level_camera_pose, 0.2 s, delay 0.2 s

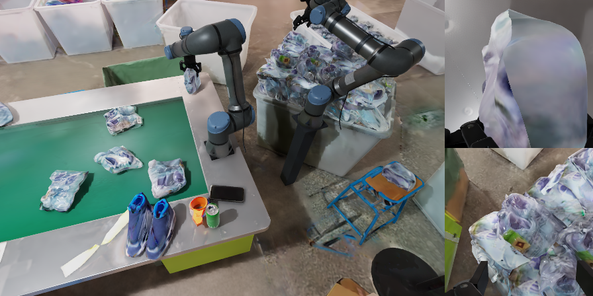R 467 694 1495, -17 88 44, 93 -1 38, 87. L -210 1005 1464, 0 100 0, 98 0 -20, 79. Camera 1112, 0 77 63, 100 0 0
R617673624483588544593499538087 L447751616500600500598500480079

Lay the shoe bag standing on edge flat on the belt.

R617673624483588544593499538088 L447749616500600500598500480039
